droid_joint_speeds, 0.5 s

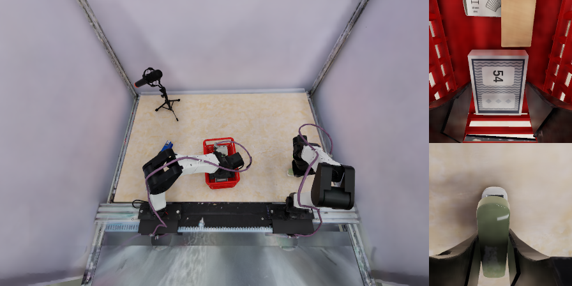R joints -8 80 38 -47 28 87, 189 -381 26, -7 -46 -88, -100 9 3, 30. L joints -63 106 65 -40 -22 -67, 182 15 24, 39 4 -92, 8 -100 -1, 71. Camera -159 18 973, 49 3 -87, 0 -100 -3

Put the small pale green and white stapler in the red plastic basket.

[0.24, -0.25, 0.29, -0.47, 0.10, -0.10, 1.00, 0.00, -0.11, 0.19, -0.32, 0.00, 0.00, 0.21]
